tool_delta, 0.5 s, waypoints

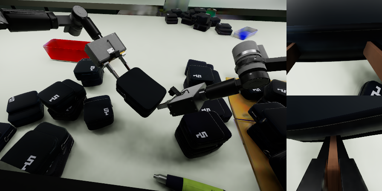R 66 414 326, -69 68 26, 58 29 76, 0. L -79 358 453, 58 64 -51, -66 0 -76, 61. Base. Head 6 47. Camera 612, 0 73 68, 100 0 0

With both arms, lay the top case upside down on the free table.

R496489516496498509500 L482500505493491507499 B500500502 E499499
